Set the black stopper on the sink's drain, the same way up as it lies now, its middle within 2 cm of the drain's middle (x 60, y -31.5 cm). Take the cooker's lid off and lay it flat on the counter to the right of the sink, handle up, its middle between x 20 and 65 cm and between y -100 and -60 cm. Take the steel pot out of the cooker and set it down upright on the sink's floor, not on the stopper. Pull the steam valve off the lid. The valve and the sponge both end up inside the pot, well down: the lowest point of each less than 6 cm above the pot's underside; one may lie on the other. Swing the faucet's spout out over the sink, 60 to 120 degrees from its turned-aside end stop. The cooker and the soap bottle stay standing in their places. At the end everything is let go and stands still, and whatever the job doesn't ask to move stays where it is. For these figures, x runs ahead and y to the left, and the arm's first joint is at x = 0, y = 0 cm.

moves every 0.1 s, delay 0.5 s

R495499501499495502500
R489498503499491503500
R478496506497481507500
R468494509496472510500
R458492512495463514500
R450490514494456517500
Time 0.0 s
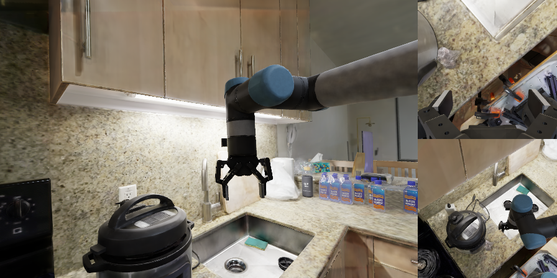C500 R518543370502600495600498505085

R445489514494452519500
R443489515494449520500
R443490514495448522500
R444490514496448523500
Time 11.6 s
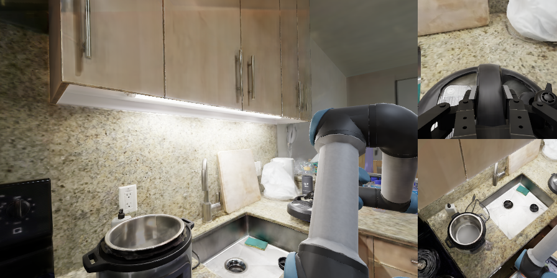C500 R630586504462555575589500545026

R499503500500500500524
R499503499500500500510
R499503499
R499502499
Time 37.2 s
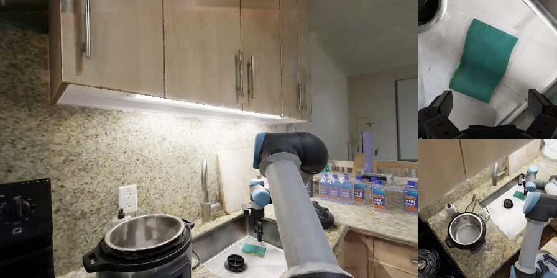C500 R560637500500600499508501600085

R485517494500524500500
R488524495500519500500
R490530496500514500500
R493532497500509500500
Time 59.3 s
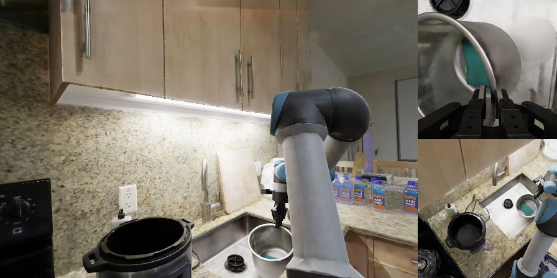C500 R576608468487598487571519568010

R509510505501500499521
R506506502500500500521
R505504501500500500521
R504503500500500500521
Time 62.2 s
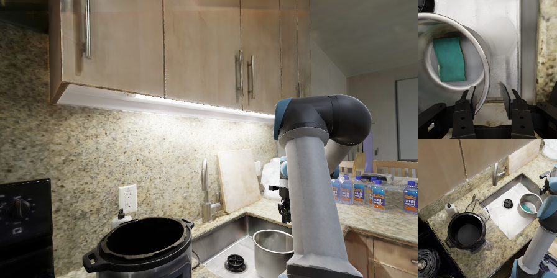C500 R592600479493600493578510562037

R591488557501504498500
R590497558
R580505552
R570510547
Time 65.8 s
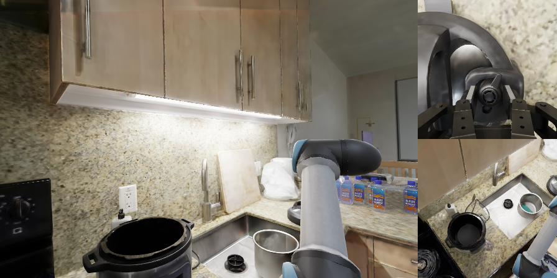C500 R646596513500600500589500546031

hold
R499500500500500500469
R499500500500500500469
R499500500500500500469
hold
R500500500500500500472
R500500500500500501472
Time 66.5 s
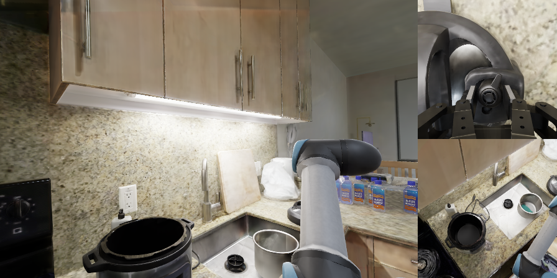C500 R646596513500600500589500546031

R500500500500500501472
hold
hold
hold
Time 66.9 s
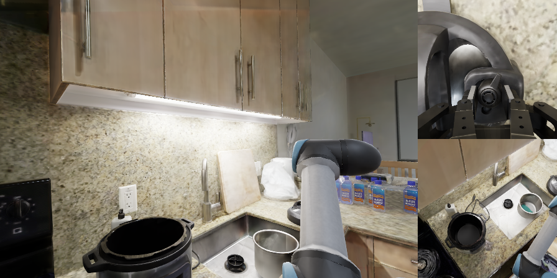C500 R646596513500600500589500546028

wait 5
R501492500
R501483500
R501468499
R501454500
R493448494
R486446489
R466456475
R449467463
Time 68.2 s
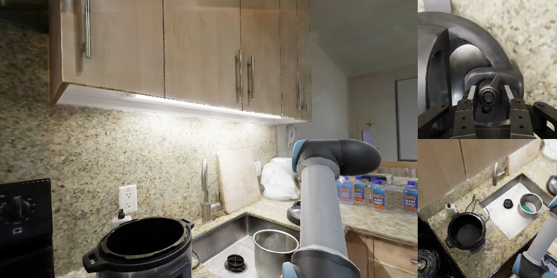C500 R645595512500600500589501546028

R432478450
R420486441
R412493435
R408498432
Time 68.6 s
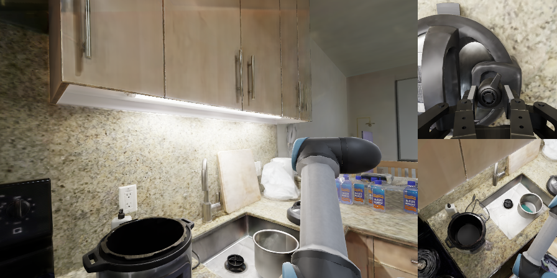C500 R643586511499600499589501546028

R406506432
R405512432501499499490
R406522434
R408530436501498499490
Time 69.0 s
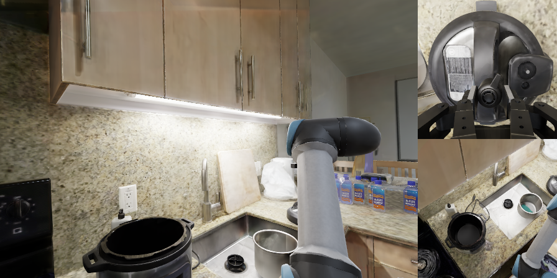C500 R629581501499600499589501546028

R411537439
R414542442501498499490
R426543450
R437543457501498500490
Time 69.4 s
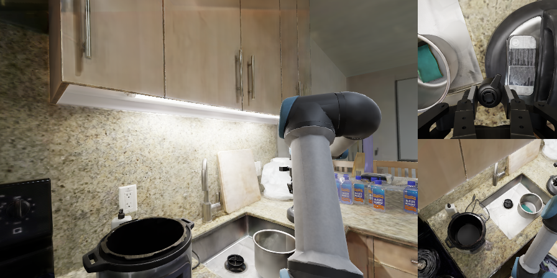C500 R603584483499600499589501546028

R454538467
R468532476
R481521486
R490511492
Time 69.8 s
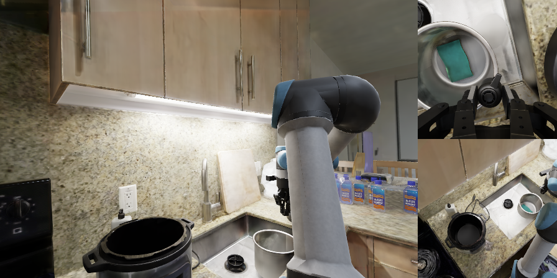C500 R581594469500600499588501547028

R495505497
R498501499
hold
hold
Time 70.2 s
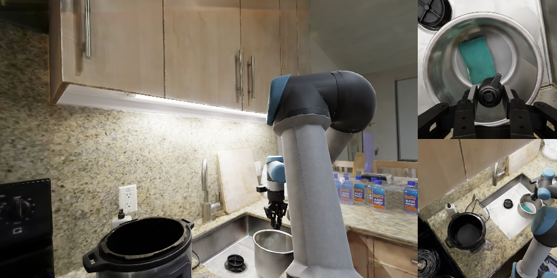C500 R571603461500600499588501548028

R501498501
R501498501
R501498501
R501498501
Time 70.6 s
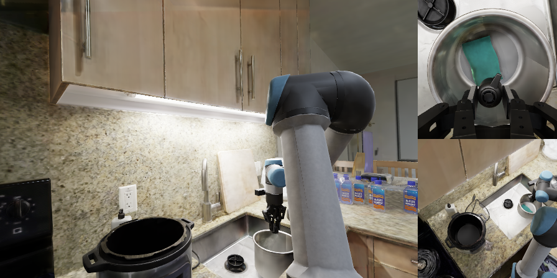C500 R569606460500600499587501549028

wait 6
R500510501
R500520502
R500541503
R500560503
R499577502
R499588500
R499588499
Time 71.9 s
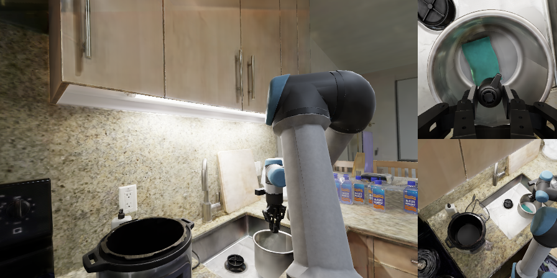C500 R569605460500600500587500548028

R499585497
R498571497
R498558496
R498540496499500500520
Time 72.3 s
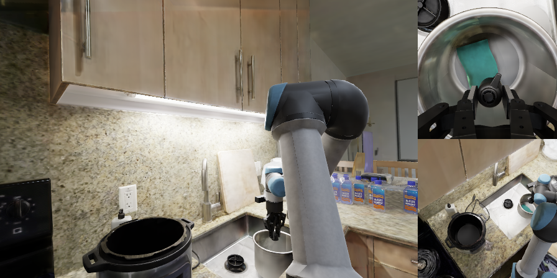C500 R569619462500600500587500548028

R498526496499500500520
R499516496499500500520
R499510497499500500520
R499507497499500500519
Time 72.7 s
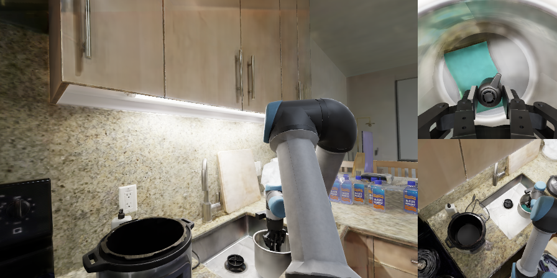C500 R569637462500600500587500548028

R499505497500500500505
R499503498
R499501498
hold
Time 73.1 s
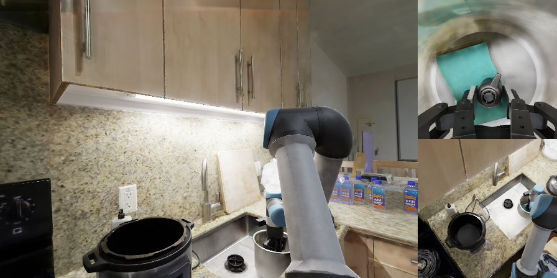C500 R569643462500600500587500548043

hold
hold
R499498501
R500498502
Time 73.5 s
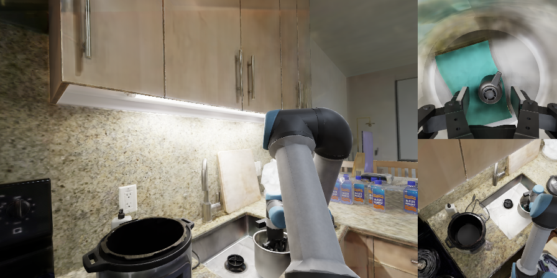C500 R569644461500600500587500548048

R500498502
R500498502
R500498502
R500498501
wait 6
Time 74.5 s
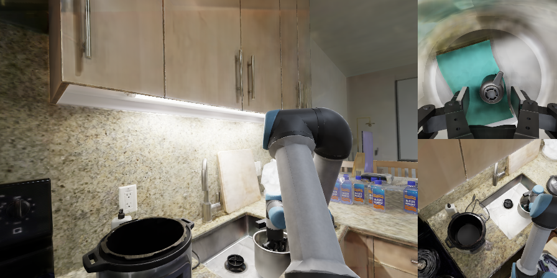C500 R569644461500600500587500548048

R500491500
R500482500
R500461500
R500444500
R499423500
R498408499
R485401496505501502500
R473399493509503504500
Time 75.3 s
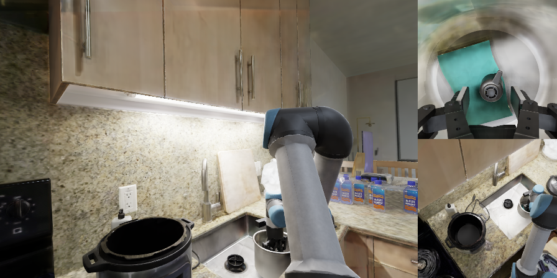C500 R569641461500600500587500548048

R455405489516504507505
R440412484522506510505
R427420481526507512508
R419426479529508513508
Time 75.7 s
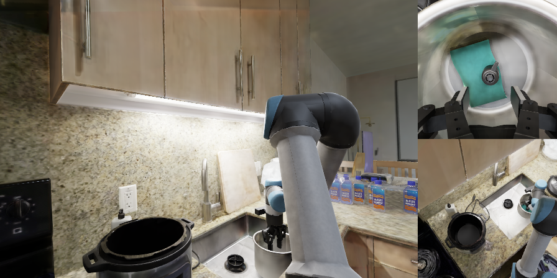C500 R569623461500600500587500548048

R415429478530508514508
R413431477531508514506
R412431476532509514506
R412430476532509514505
